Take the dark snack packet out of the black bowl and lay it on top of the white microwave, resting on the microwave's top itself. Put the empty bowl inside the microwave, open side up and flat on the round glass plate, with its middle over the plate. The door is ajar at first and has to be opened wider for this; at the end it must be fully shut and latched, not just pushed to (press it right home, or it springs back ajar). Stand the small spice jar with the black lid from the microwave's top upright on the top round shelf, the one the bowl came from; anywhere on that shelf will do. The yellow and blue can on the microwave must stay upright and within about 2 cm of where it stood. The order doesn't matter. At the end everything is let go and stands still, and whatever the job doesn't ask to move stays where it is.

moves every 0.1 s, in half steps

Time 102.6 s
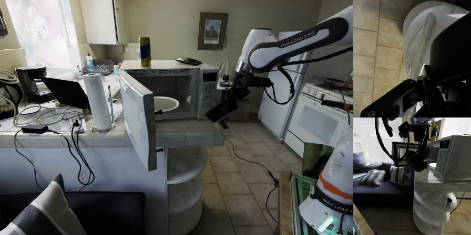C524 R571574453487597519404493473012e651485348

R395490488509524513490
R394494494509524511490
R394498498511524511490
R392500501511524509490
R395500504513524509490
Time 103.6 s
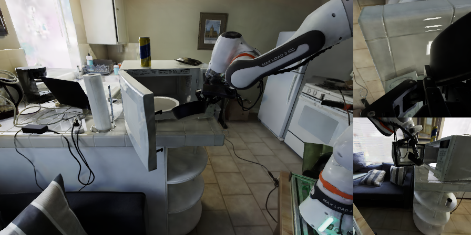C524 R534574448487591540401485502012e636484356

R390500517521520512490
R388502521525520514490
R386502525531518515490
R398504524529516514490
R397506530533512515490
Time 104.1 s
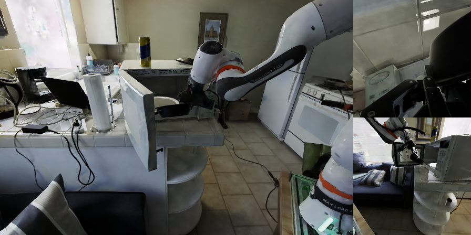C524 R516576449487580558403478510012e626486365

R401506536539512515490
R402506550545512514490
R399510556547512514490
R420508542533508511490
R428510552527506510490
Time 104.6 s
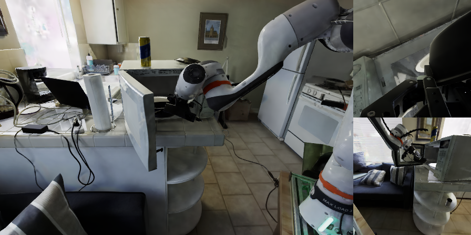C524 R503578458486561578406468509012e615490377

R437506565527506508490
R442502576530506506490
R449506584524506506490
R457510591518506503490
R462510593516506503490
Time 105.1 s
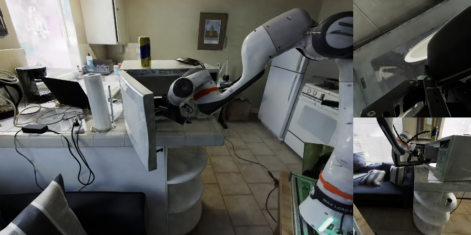C524 R496579472488548587408463508011e607496386

R466508598514504501490
R468506598512502501490
R468506594510502501490
R468504594508500501490
R466504594506498500490
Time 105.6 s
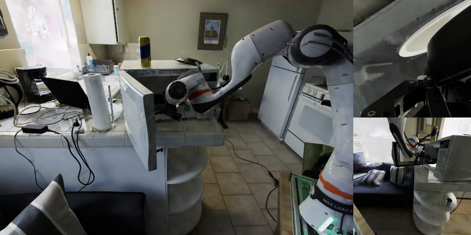C524 R495580490491543590409461509011e602503394

R464506593506498498490
R462508595504494498490
R462510595502494496490
R463510589500492496490
R465508563500492496490
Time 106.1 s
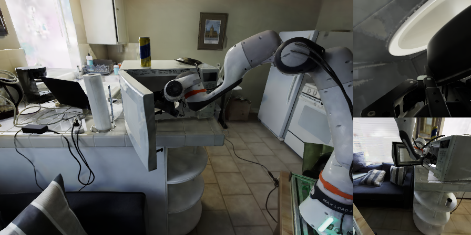C524 R493582505492541591409460511011e598511401

R466510551500492496490
R467514541500490496490
R467514537502490496490
R471512536502490494490
R474514528502492494490
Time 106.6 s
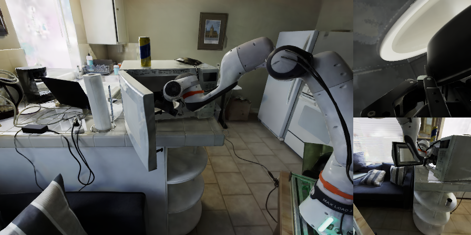C524 R491585514492542591409459511011e595517406

R474514520502492494490
R475512516502490496490
R475512512502490496490
R477516512502490496490
R481518511500492494490
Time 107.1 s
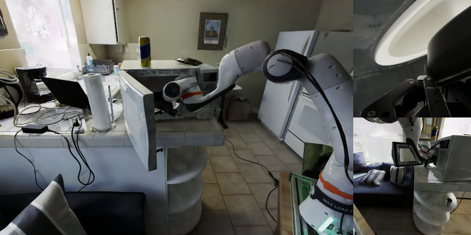C524 R490586517492541591409459510011e594520407

R481516507500492494490
R484516505500492494490
R486514503500492494528
R486514501500492494528
R486514501501492492528
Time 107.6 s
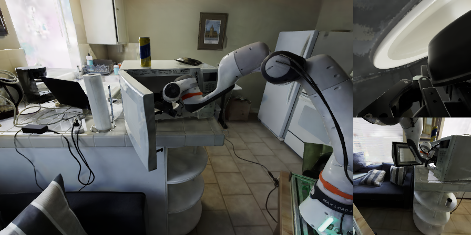C524 R490588518491542590409460510026e594521408

R486506499502494494518
R486496497502496496509
R488492495
R492492495
R498496500
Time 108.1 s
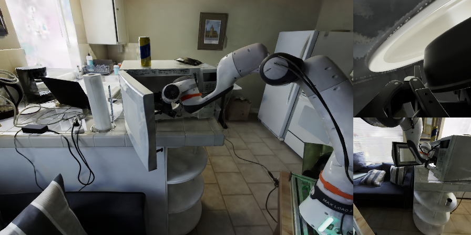C524 R488588518490541591408462507040e592522408

hold
R506502502
R504502500
hold
hold
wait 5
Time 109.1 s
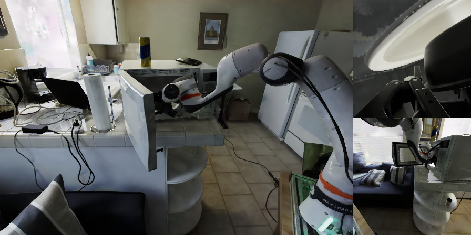C524 R488588518490541591408462507040e592522407

R511486493
R521470488
R527460462
R533452436
R531458410
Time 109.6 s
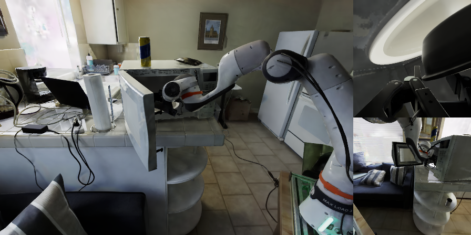C524 R489585515489541590408461507040e594518406

R531466392
R531476388
R533480386500504500500
R537482387
R539482393500504500500
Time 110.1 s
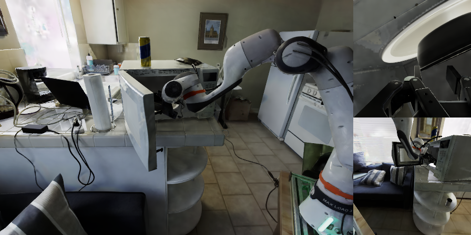C524 R488582497487543589408461506040e597509398

R541478393498502498500
R543478393
R542476397498502498500
R543472395496502498460
R545470393494500498460
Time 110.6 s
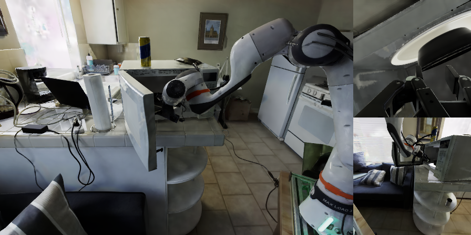C524 R489580479486547587408462505031e601501390

R544468399496500496463
R548458402494498494473
R550450406493496489483
R549446412493496489493
R552422408489492487500
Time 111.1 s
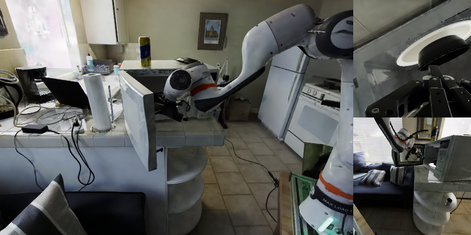C524 R491575464484553583407463506000e607495382

R556404404485488483500
R550388398483484481500
R547378393483482481500
R535388388486482479500
R527404388488484479500
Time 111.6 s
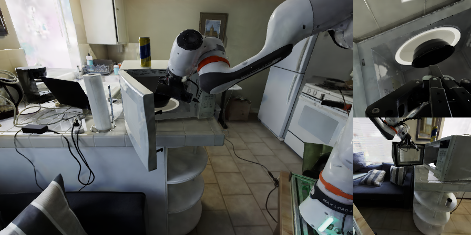C524 R494553444481566573404473500000e619488368

R515422385492486477500
R503430384494488477500
R495440393496490478500
R492450405496492480500
R490458421497492482500
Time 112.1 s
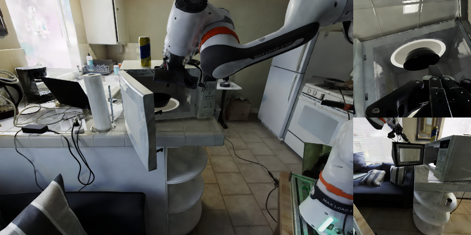C524 R491540422481571568402482491000e622486362

R488462427497494484500
R484466428497494484500
R480470428495496484500
R472470426495496484500
R468470425495496484500
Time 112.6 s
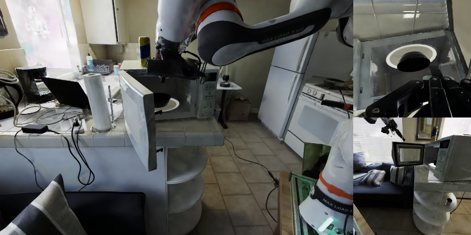C524 R487533407482573566402488486000e619487361

R466472427497496484500
R462474429497496486500
R457474430499496486500
R455472434503496488500
R447476438505498488500
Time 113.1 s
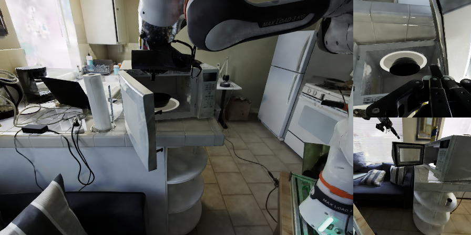C524 R480528392483575563402494480000e609491362

R441478437505500490500
R439482441505500490500
R430494446507504493500
R424502452508506495500
R421508458510508495500
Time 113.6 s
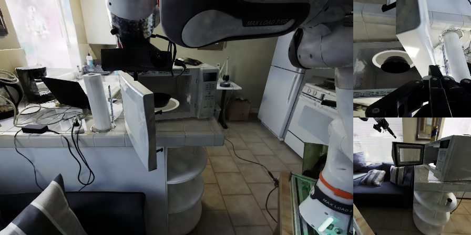C524 R470526380483574566402498478000e595498361

R436536469510510497500
R454558478510512497500
R471566490512512499500
R488540501510512501500
R505528508510512503500
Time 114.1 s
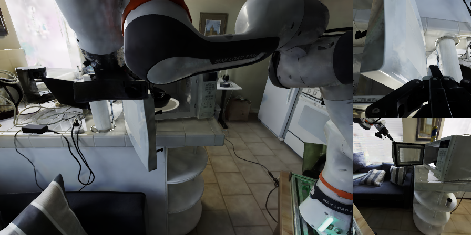C524 R460538374487571569402501480000e582510356

R517516511508512503500
R523514514510510503500
R525518514510510503500
R527518516510508503500
R527512518510506503500
